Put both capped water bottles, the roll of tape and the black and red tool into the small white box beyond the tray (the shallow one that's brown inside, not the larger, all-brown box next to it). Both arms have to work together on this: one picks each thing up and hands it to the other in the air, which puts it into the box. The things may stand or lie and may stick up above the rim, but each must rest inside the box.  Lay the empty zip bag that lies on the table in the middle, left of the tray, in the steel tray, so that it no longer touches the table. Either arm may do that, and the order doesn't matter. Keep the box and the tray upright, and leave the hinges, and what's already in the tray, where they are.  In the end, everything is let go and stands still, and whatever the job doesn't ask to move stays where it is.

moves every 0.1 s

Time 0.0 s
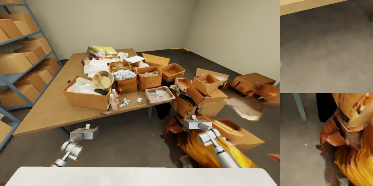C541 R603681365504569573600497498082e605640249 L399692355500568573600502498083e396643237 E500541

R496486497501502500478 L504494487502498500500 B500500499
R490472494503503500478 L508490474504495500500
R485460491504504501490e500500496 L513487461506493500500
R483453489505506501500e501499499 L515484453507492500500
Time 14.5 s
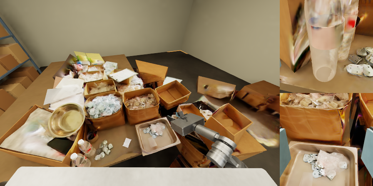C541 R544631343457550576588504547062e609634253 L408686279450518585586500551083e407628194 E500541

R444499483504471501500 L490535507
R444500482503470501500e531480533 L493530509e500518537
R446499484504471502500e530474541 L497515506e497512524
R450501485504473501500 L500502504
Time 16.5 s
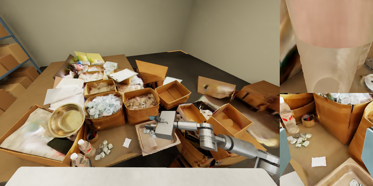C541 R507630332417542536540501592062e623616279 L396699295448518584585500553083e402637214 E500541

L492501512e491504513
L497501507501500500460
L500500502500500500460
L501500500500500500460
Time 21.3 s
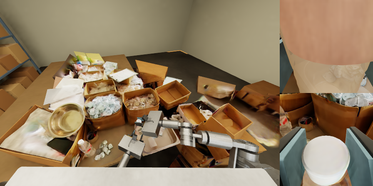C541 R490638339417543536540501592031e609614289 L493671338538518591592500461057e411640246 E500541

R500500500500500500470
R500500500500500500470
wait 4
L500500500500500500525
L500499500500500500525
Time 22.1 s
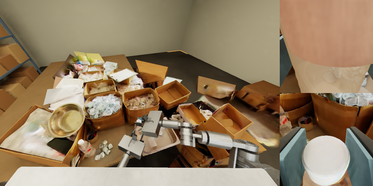C541 R491638339417543536540501592031e609614289 L493671338538517591592500461072e411640246 E500541

L500500500500500500519
hold
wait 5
R503498508 L499500499
R507496516 L498499497
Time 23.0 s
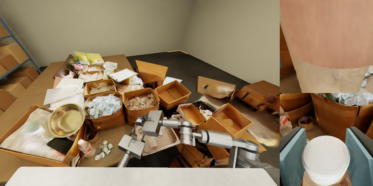C541 R491638340417543535540502592031e610612290 L493670338538517591592500461081e411640246 E500541

R515493523501502500490 L496499497500499500500
R522492526500504499490e517477513 L494499498500498500500
R533490526500508499490e523482506 L481502504499492500500
R544487528501511500490 L469504509499486500500e509499487
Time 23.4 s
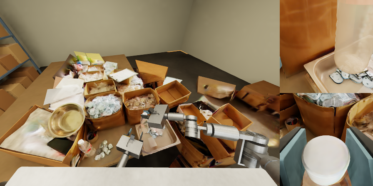C541 R503633351421543543548501588031e618606293 L487670339530517594595500469081e412640244 E500541

R552487525500515500490 L455507514498479499500e515498490
R558486524500517500490 L443509518497473499500
R559486522500517501490 L438510513497471499500
R560486522500517500490 L435511507497469498500
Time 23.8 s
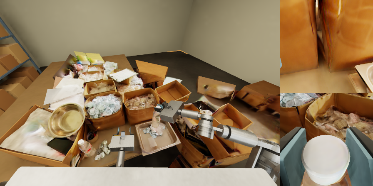C541 R527628361434543561568501573031e629607285 L462674345491520597599498510081e420638242 E500541

R558487521500517500490 L438511498497470498500e516495511
R560486522500518500490 L439511490497469499500e514495516
R560486522500517500490 L444510482498470499500
R558486522500517500490 L447510475498470498500
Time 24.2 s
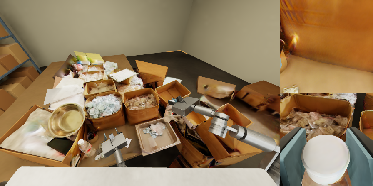C541 R553622371452544576585500553031e637607278 L435679339447525581584497555081e427636247 E500541

R560487524500518500490 L452511466497469499500
R559489525500517500490 L458509462497470499500
R558493527501517500490 L467507461498472499500
R558495530501517500490e500502498 L472508458498473499500
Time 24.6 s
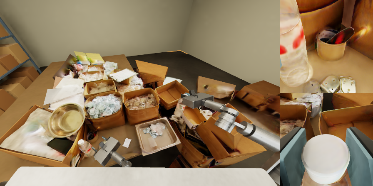C541 R579618382474543586596500529031e640605276 L417684321417530548550499587081e430633257 E500541

R556499532500516500490 L480505466499479500500
R555501533500516500490 L486504472499483500500
R555500533500517500490 L493502486499491500500
R554500533500517500490
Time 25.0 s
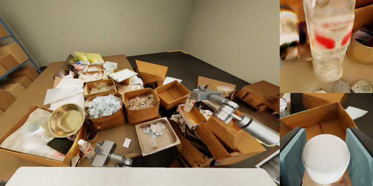C541 R603618395496543590600500504031e639605279 L412686312410531530531500595081e431630264 E500541

R549503533500515501490
R545507531500513500490
R534516527500510500490
R525524525500507500490e481507510
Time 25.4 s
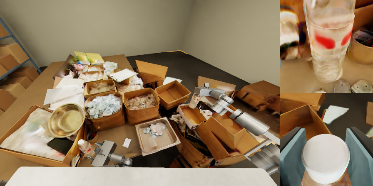C541 R621624408512543589599500487031e634604284 L412686312410531530531500595081e431630264 E500541

R514532519500503500490e480511507
R506536515
R504535510
R502529507
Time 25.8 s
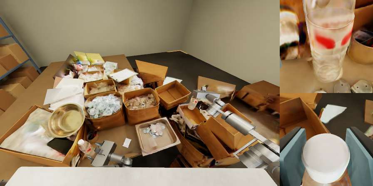C541 R624637414513543589599500485031e626608286 L412686312410531530531500595081e431630264 E500541

R501522503
R500516500
R500508500
R500502500
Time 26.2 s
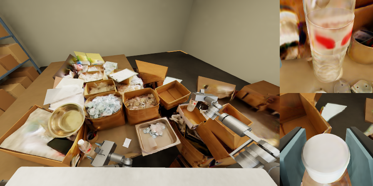C541 R625643414514543589599500485031e624610286 L412686312410531530531500595081e431630264 E500541

hold
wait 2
R500501500
R500503500
R500503500
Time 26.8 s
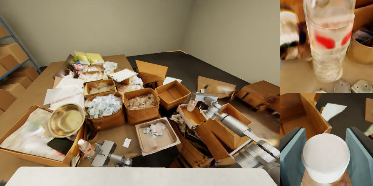C541 R625644414514543589599500485031e623610286 L412686312410531530531500595081e431630264 E500541

R500503500
R500503500
hold
R500502500
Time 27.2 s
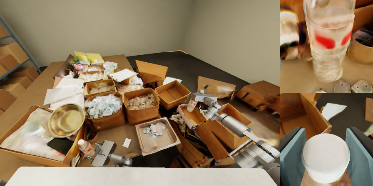C541 R625644414514543589599500485031e623611286 L412686312410531530531500595081e431630264 E500541

R500503500
R499503500
R500503500
R500503500
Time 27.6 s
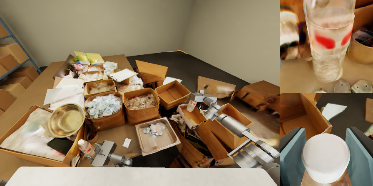C541 R624645414513542590599500485031e622611286 L412686312410531530531500595081e431630264 E500541

R500500500
R500500500
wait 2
R500500500500500500524 L491503503
R500500500500500500524 L482505506
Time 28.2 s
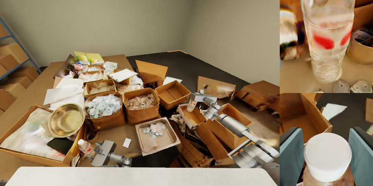C541 R624645414513542590599500485045e622611286 L410687313410531530531500595081e429631264 E500541

R500501500500500500518 L475508508
L472510509
L473508508e483507496
L475507507e485506495
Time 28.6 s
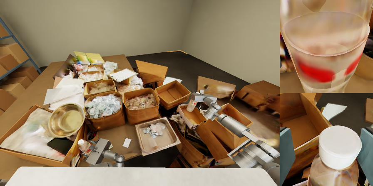C541 R624645414513542590599500485054e622611286 L399690317410531530531499595081e422633264 E500541

L481506505
L487504503
L494502502500500500460
L498500500500500500460
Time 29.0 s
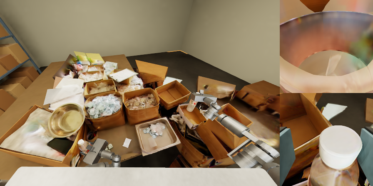C541 R624645414513542590599500485054e622611286 L394692318410531530531500595064e419634264 E500541

L500500500500500500460
L500500500500500500460
L500500500501500500460
L500500500500500500460
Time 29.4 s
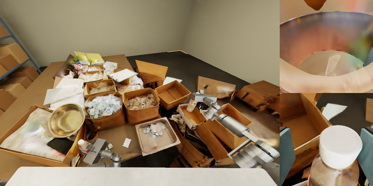C541 R624645414513542590599500485054e622611286 L394692318410531530531500595061e419634264 E500541

hold
hold
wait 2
R499494492 L501494505500502500490
R497489483 L503487509500504500490
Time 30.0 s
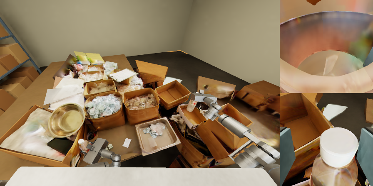C541 R623643412513542590599500485054e624611284 L395690320410531532533500594061e417635264 E500541

R493486474500498499500 L507482516501507500490
R487484469500497500500 L512480523501511500490
R479485463499495500500 L523481528500516500490
R471485460498492500500 L531482529500520500490
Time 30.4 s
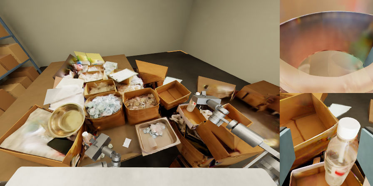C541 R615636398508543590600500492054e633613275 L403682330419531549551500586061e413636262 E500541

R466485458498490500500 L542484526500524500490e496505484
R462484457499490500500 L549487522500526500490e499506480
R461485456499490499500e509504480 L556489518500527500490
R460485456498489500500 L559488516500527500490
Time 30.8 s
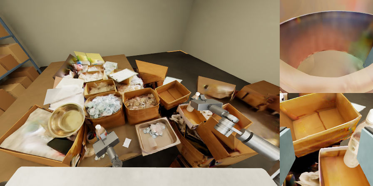C541 R599629380494545589600500507054e639614266 L425676339444531577581500559061e411638257 E500541

R459487458498489500500 L560487513500527500490
R459487460499488500500 L562487511500528500490e497504486
R455492464500486500506 L563488508500527500490e499504484
R452496467500484500506e497506494 L563489503500526500490
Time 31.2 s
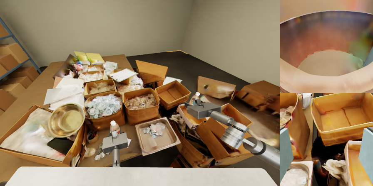C541 R580625364477546586596500526059e641614263 L453671343480531593598500521061e408639254 E500541

R448501472500482501500 L565487500501527500490
R446503476501481501500 L565487498500527500490
R444505476500480500500 L562488495500526500490
R444505476500480500500 L560488492501525500490e502501495
